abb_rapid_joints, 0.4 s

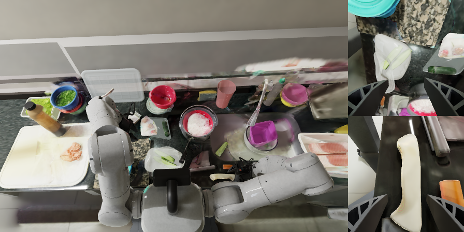R joints -108 38 40 -116 37 -37 22, 172 -339 15, 2 58 -82, 100 -2 1, 55. L joints 108 99 -69 -108 60 22 72, 343 186 252, -5 -40 -92, 97 18 -13, 61. Camera -86 -5 1136, 52 -1 -85, -2 -100 0
T_ROB_R: MoveAbsJ [-107.7,37.7,39.7,-116.0,36.6,-36.5,22.0], vmax, fine, tool0;
T_ROB_R: g_MoveTo 54.9;
T_ROB_L: MoveAbsJ [107.6,98.8,-69.0,-108.1,59.7,22.2,72.0], vmax, fine, tool0;
T_ROB_L: g_MoveTo 60.7;

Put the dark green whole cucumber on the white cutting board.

T_ROB_R: MoveAbsJ [-105.9,41.7,38.3,-117.6,38.7,-38.8,23.0], vmax, fine, tool0;
T_ROB_R: g_MoveTo 64.2;
T_ROB_L: g_MoveTo 61.7;
